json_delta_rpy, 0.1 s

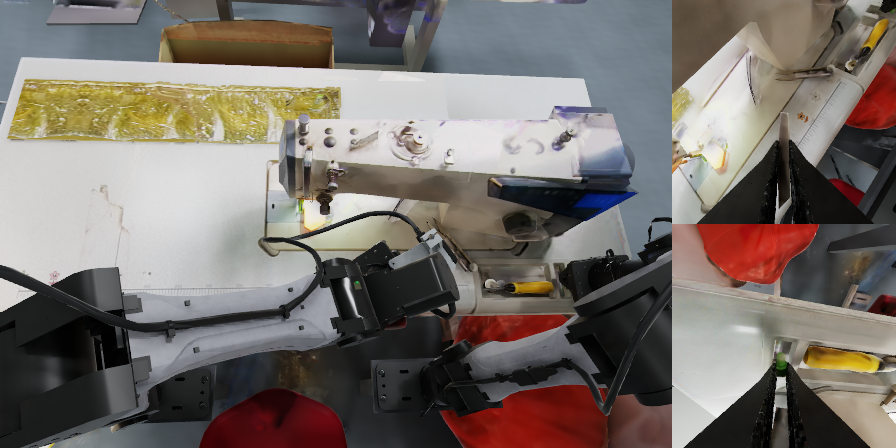R 170 -490 15, 25 3 -97, -14 99 -1, 12. L 171 -157 97, 49 -40 -78, -80 -57 -21, 12. Camera -2 -2 723, 36 -9 -93, -4 -100 9

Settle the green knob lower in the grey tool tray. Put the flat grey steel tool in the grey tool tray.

{"right": {"position": {"x": -0.5, "y": 0.0, "z": 0.3}, "grip": 0.00}, "left": {"grip": 0.00}}
